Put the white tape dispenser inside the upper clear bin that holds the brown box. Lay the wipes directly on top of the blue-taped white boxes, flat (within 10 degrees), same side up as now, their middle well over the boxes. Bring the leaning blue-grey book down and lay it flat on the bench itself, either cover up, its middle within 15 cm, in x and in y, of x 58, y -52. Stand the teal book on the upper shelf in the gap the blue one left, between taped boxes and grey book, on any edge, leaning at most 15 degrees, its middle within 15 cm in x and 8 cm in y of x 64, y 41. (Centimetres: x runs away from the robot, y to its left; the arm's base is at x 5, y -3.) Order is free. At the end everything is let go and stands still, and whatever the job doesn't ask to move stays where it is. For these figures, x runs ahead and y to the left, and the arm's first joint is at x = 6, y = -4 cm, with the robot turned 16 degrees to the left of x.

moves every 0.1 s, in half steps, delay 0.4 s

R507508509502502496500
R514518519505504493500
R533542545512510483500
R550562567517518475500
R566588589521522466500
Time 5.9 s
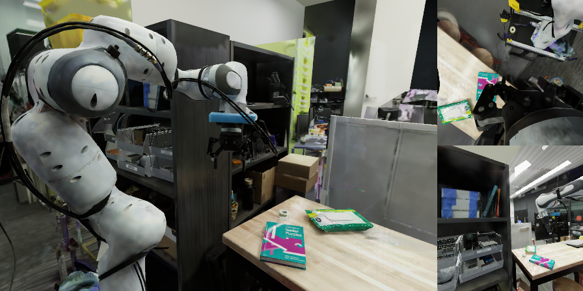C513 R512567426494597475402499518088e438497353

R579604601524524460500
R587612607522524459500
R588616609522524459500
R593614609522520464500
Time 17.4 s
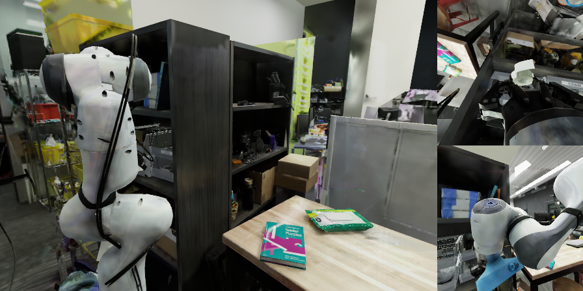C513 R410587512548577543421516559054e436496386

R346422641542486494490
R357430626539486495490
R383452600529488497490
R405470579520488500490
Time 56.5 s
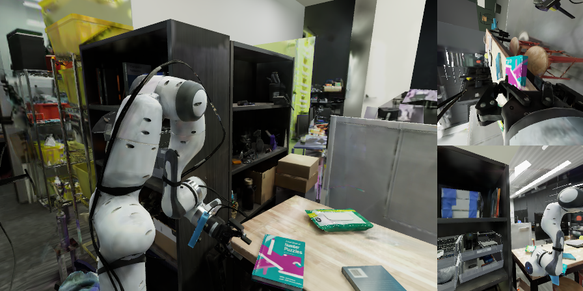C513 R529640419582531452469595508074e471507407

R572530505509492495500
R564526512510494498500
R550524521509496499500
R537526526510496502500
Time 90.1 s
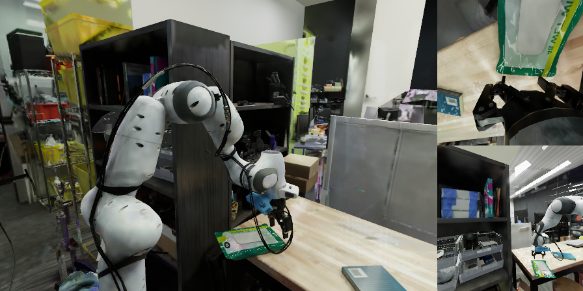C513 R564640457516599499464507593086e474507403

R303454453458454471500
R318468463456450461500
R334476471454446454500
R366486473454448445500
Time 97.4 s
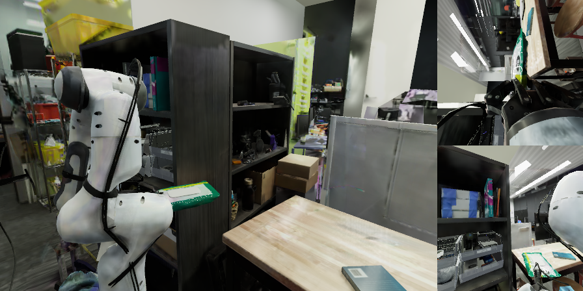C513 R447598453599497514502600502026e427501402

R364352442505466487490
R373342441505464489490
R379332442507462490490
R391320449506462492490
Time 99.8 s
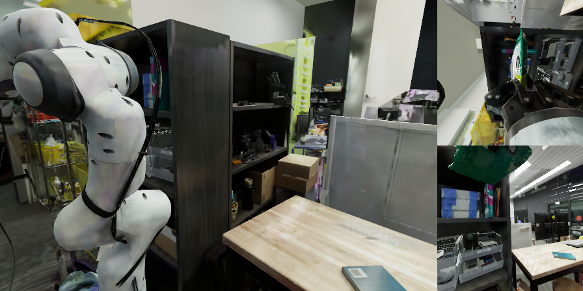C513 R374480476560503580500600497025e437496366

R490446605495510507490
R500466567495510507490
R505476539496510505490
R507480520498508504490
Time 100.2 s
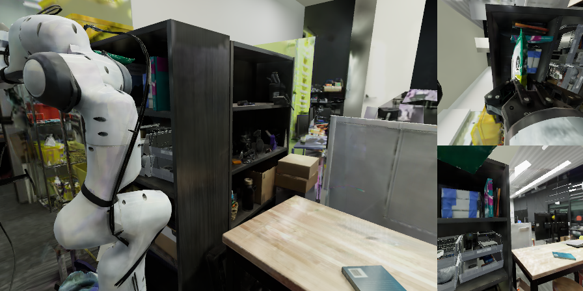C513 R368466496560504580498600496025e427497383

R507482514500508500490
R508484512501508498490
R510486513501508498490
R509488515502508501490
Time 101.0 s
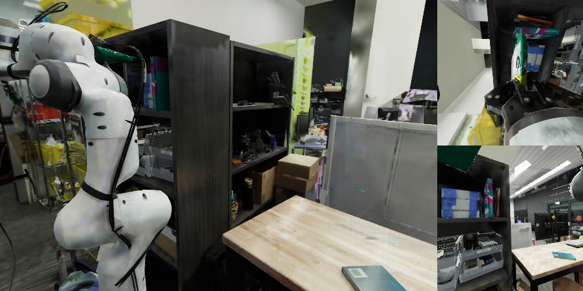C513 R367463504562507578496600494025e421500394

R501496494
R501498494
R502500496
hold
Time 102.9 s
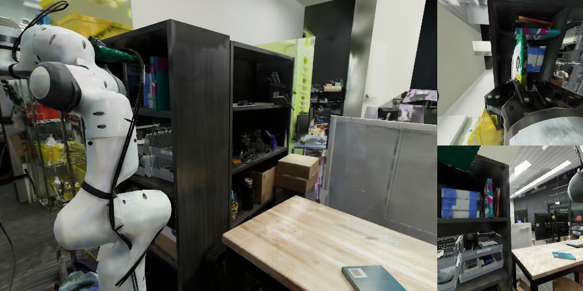C513 R368462505564507577496600494025e419501395

R504502510
R512502518
R532502542503500499490
R548500560
R569500584503502497490
R583500596505504498490
R587500602505504498490
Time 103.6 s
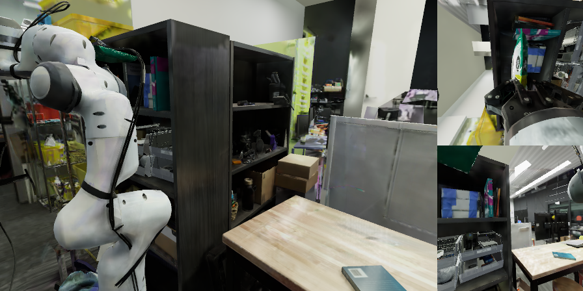C513 R370462506564507576496600494025e420501396

R586500604505504498490
R583502601505504498490
R580502602506504501490
R575504604506502501490
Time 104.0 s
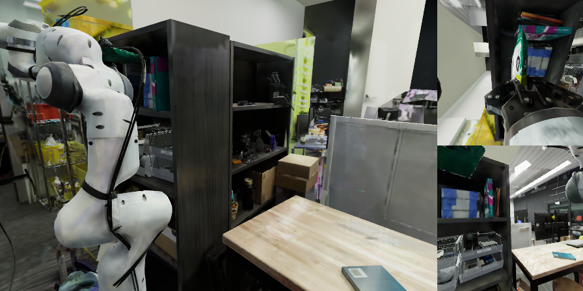C513 R382462520566505575498600495025e423500397

R573504609506502501490
R566504606
R560504604506502502490
R549506595506500502490
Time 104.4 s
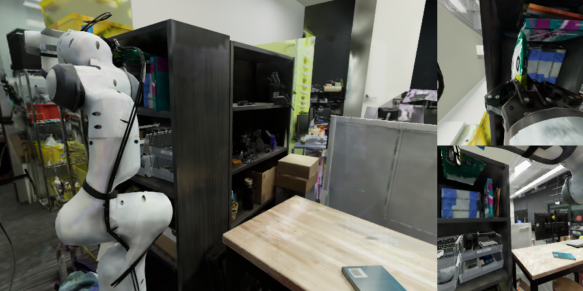C513 R397463534569502572500600497025e427501401

R538510588506500502490
R528514577506498502490
R521516568506498502490
R510520552506498501490
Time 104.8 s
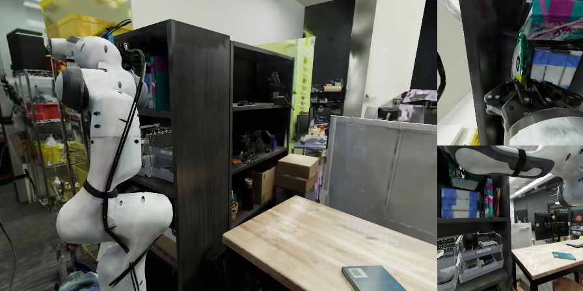C513 R410465547570502571501600497025e429502406

R503522543506498501490
R494524530508498501490
R489526521506498501490
R486522513506498501490
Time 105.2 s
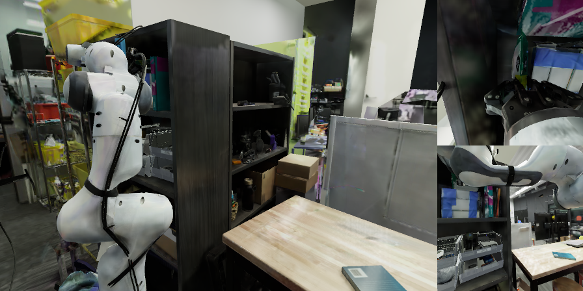C513 R417469555570502571500600496025e430504410

R485516511507498499490
R485506509507498499490
R488504508
R488502508
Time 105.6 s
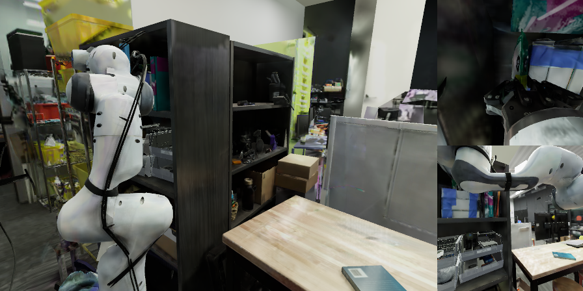C513 R418474558570503571499600497026e430505412

R489502506
R489502506504498500540
R489502506504498500540
R489500506503498499540
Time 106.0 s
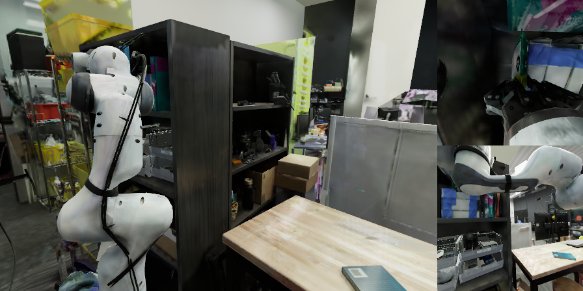C513 R418475558571502571499600498026e430505412

R491502505502498501537
R492508503499500502528
R495510502499500502520
R495510502499500502511
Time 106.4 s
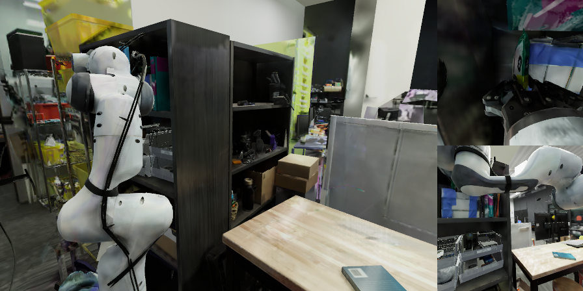C513 R417474558570500571500600499037e430505412

R497510503
R499508502
R499506502
R499506502
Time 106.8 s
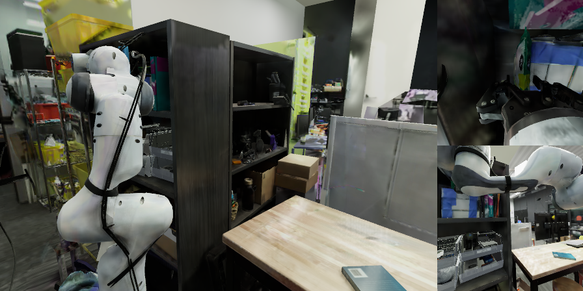C513 R416474559570499572501600500070e430505412

R499504502
hold
hold
hold
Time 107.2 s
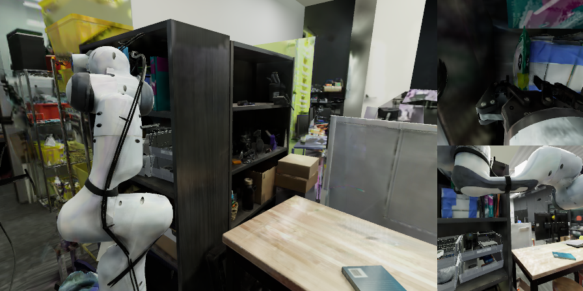C513 R416475559569499572500600500070e430505412

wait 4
R498500495
R491500490
R478498475
R466498462
R447498440
R435498424
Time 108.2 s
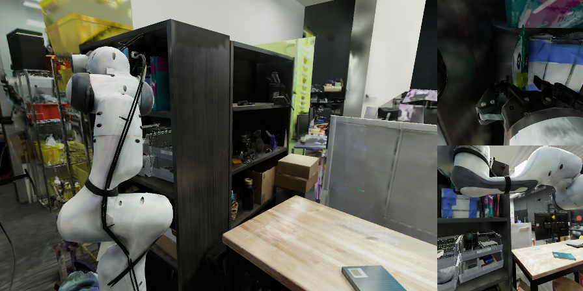C513 R415475559569500572500600500070e430505412

R421500405
R413500393
R416502392
R420502396
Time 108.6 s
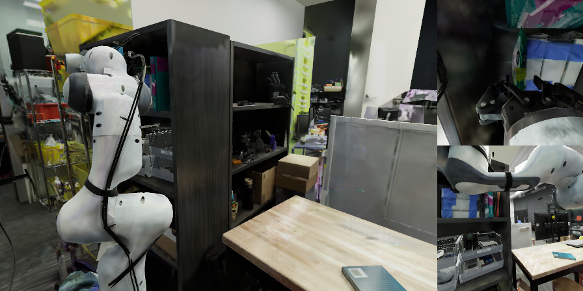C513 R408475554570500572499600500070e428504410

R444502417
R463502439
R488502462
R501500477
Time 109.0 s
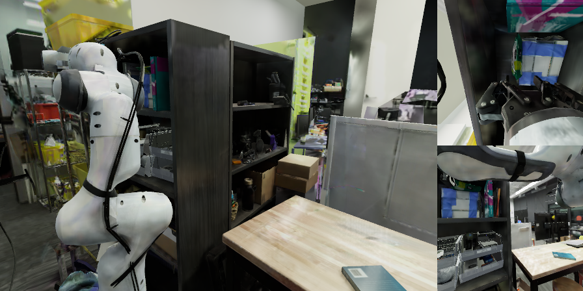C513 R394475540569501572499600500070e425503406

R509500484
R508498486
R508498486
R508498486
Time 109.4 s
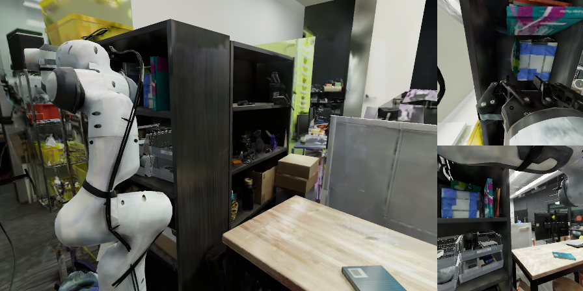C513 R388475534569501572499600499070e424502403

R507498488
R506498492
R502498494
hold
hold
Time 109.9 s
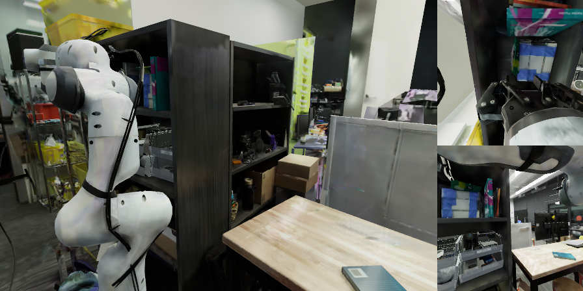C513 R389475533570501572499600500070e424502402

hold
R498500504
R498500504
R498500504
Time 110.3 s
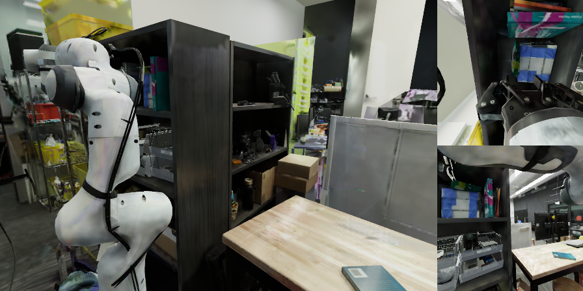C513 R389475532570500572500600500070e425501401

R498500504
R498500504
R498500504
R498500504
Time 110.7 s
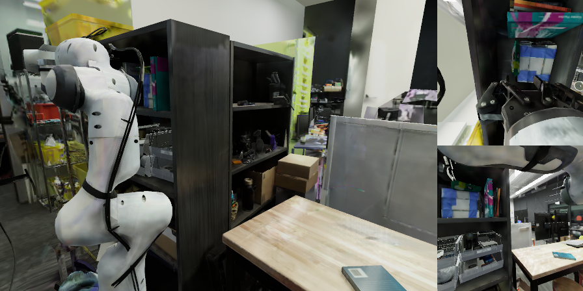C513 R389475532570500572500600500070e425501401

R498500504
R498500504
R498500504
R498498504
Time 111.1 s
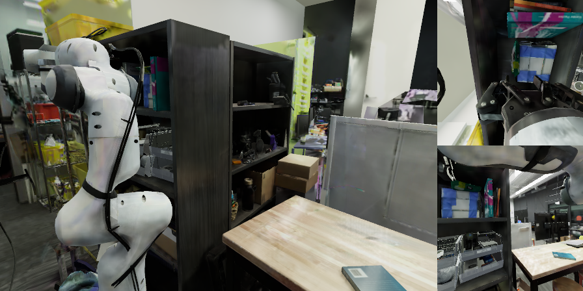C513 R389475532570500572500600500070e425501401

R498498504
R498498504
R498498504
R498498504
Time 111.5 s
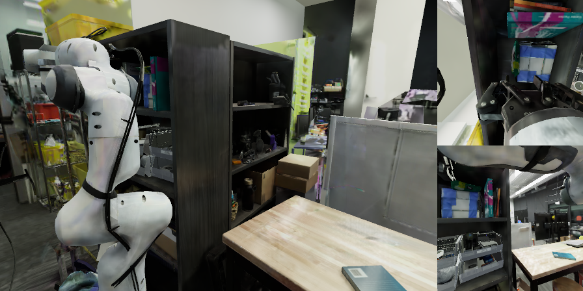C513 R389475532570500572500600500070e425501401

R498498504
done
